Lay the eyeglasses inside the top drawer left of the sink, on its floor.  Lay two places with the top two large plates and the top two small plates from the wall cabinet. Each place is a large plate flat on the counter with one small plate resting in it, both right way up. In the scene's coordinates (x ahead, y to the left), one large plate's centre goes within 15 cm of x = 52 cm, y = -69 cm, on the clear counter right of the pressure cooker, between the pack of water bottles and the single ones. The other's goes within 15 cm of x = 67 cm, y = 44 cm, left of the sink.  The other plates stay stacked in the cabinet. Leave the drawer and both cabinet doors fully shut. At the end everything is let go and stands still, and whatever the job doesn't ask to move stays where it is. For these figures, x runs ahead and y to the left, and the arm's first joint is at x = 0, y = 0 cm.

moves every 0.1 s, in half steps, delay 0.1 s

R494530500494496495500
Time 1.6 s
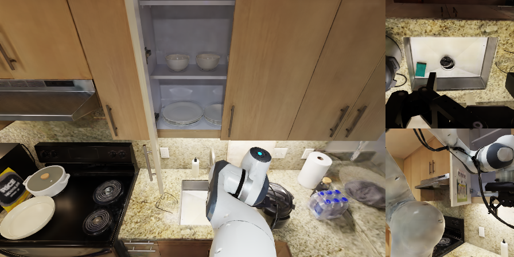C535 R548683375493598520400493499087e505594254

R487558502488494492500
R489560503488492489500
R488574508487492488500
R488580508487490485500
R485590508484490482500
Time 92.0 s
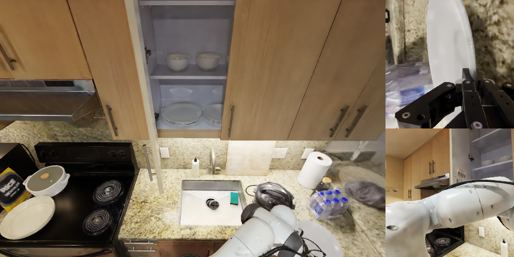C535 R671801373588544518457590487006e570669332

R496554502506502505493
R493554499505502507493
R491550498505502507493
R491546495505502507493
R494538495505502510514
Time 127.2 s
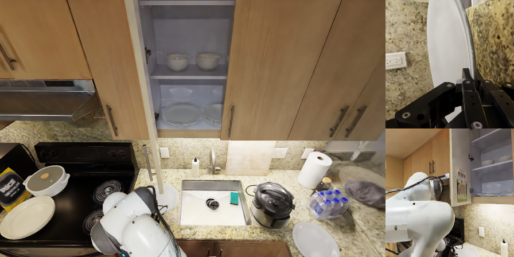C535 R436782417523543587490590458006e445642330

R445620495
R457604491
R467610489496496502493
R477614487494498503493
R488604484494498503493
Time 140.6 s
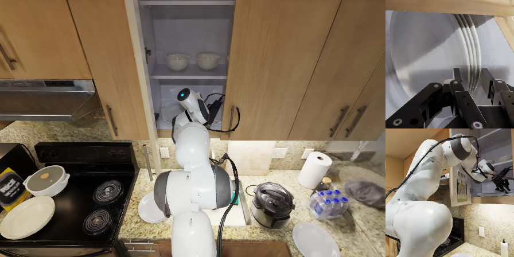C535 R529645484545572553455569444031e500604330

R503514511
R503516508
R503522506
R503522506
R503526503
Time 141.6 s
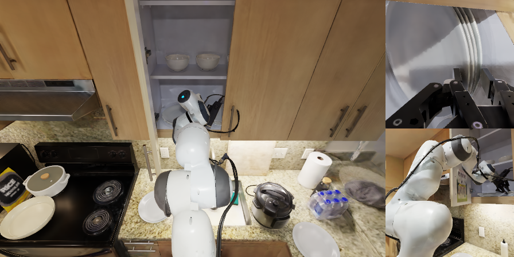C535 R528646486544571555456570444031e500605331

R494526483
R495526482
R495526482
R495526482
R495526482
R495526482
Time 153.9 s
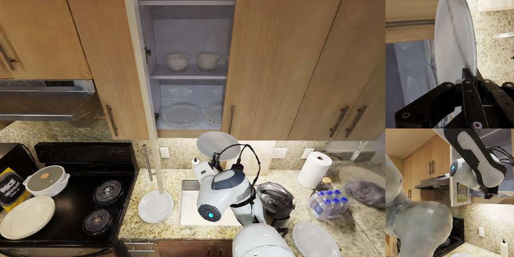C535 R527648407518526595489596475006e524601244

R497492465
R497492468
R496490469
R494490471506500497493
R494490471
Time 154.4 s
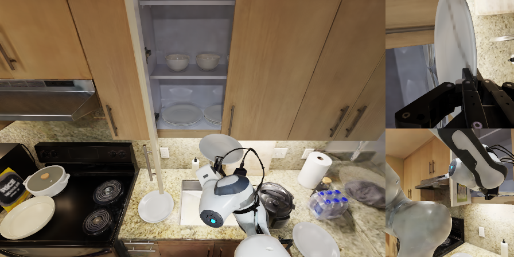C535 R530649403519527594488596475006e522603240

R493488472506500497493
R492488476
R489486479
R488486484
R485486486
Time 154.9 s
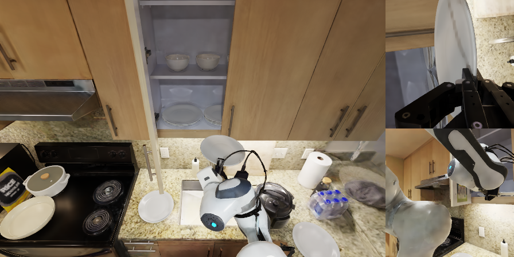C535 R531650401520527594487596475006e522605238

R485486486
R485486486
R487486488
R488490492
R493494496
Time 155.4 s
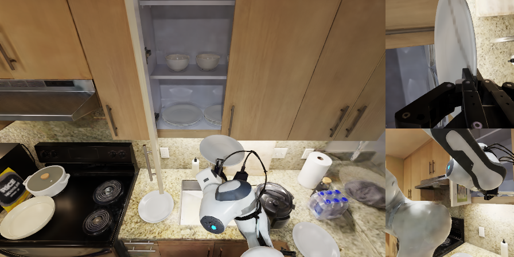C535 R530648399519525595489597477006e522606235

R497498500
hold
R503500506
R503500506
R503502506
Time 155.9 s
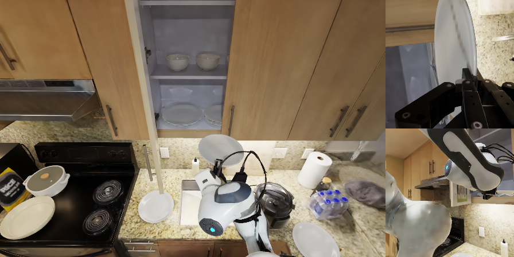C535 R529647399519524595489597478006e522607234

R503504506
R503504503
R502504504
hold
hold
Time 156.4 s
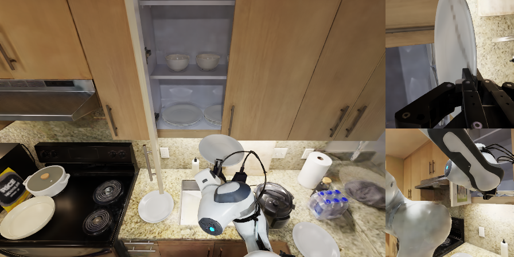C535 R529648399520524595489597477006e522607234

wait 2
R501496501
R501496501
R509498502500502500493e496496504
R531502507499510499493e482486514
R569512514495520493493e464470530
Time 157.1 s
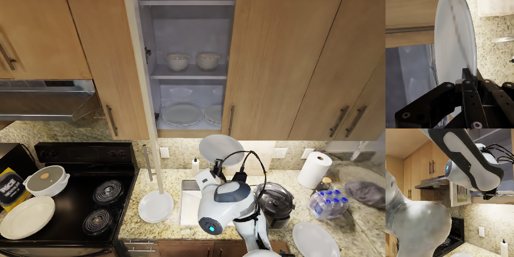C535 R530648399521524595489597478006e520606236

R610522519492532488493e443454553
R650534523488542484493e427438582
R682548523486550482493e420426614
R709562521482554481493e423422646
R729578514479556481493e438426677
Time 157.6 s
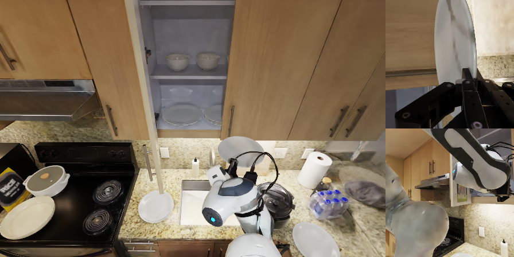C535 R554652401545525586493597475006e512599245

R742596505479556481493e462436701
R752616492479554484493e495450718
R754640478481552488493e534470724
R678610487487534496493e540486667
R676624474490532499493e568502657
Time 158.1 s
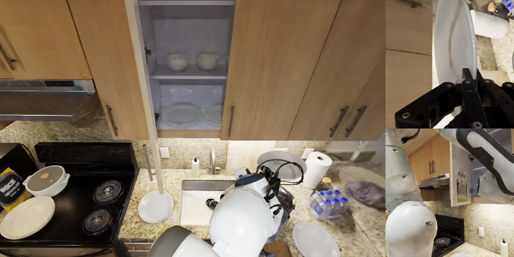C535 R603671395578527556493593465006e508590278

R681638457493534502493e593520647
R701664429496538502493e622536642
R650632442497528503493e601534603
R643646433499526507493e619546590
R634654425505528510493e630558568
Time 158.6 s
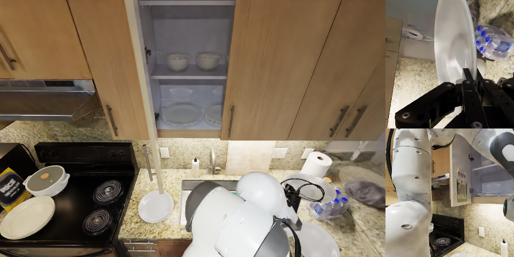C535 R630694385588530538485592463006e522593300

R635664406509530511493e642570552
R629672395512532511493e649578533
R609666399513528512493e641580518
R584644414515524511493e620574502
R559610435514518508493e593562493
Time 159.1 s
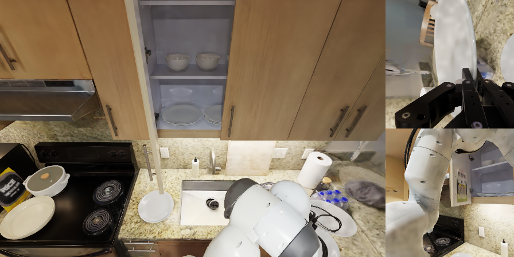C535 R652723367592535520472591471006e544604308

R536570460510510504493e560542490
R520534481507504501493e532522492
R508510494
R503496497
R500494494
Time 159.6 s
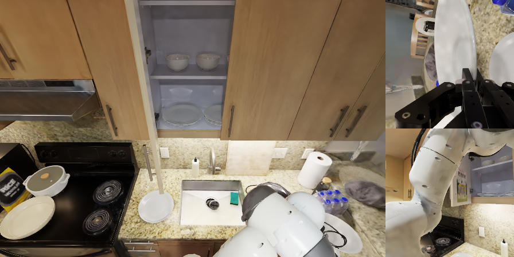C535 R659735361592537515467591477006e556612308

R500496492
R500498489
R497498489
R494500492
R493500496
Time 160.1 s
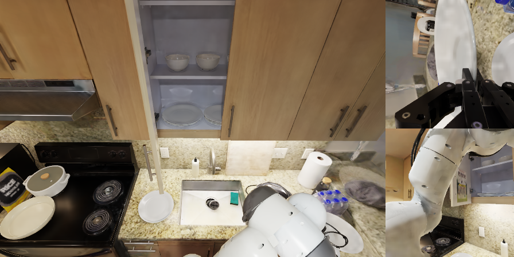C535 R660735360592536516467592478006e556612307

R493498499
R494496500
R496496499
R499494499
R499494499
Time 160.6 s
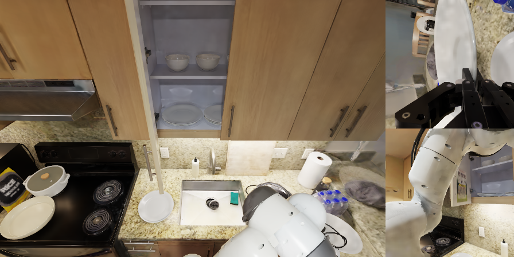C535 R659735360592536516467592478006e556612307

R499494499
hold
hold
hold
hold
hold
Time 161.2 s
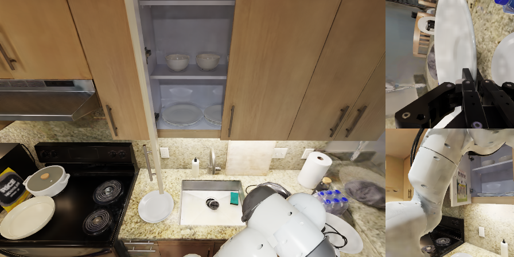C535 R658734360592536516468592478006e556612307

R507524510500500503493
R514544521500502506493
R523570532499502507493
R532594543499502510493
R536604547499502510493
R540612548502504510493
R544616546502504510493
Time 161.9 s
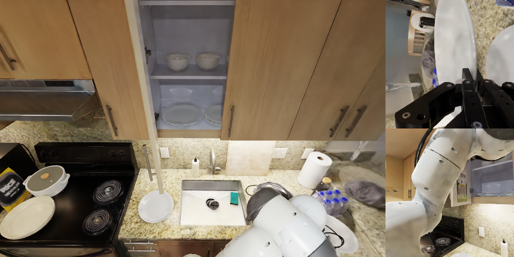C535 R661745364591539517465591478006e561619310

R546614545502504507493
R547614543503504506493
R546616542503504506493
R544614541506502505493
R546618539507502504493
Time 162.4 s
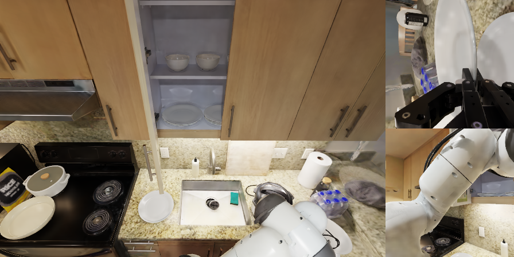C535 R666759369590541516462590481006e569632314

R544620538509502502493e534622540
R543618536509500502493e529624540
R541620535507500501493
R540622534507498501493
R538622529507498501493
